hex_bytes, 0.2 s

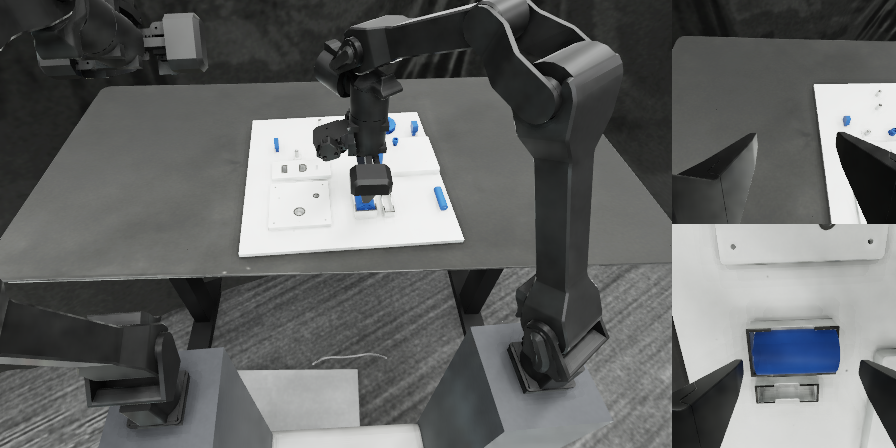R 45 471 499, -1 100 0, -4 0 100, 71. L -256 257 509, -5 66 75, 100 -1 7, 49. Camera 533, -1 76 65, 100 1 0

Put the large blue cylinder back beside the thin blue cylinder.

7FC7E18018188017B92A88008008008008008006BE
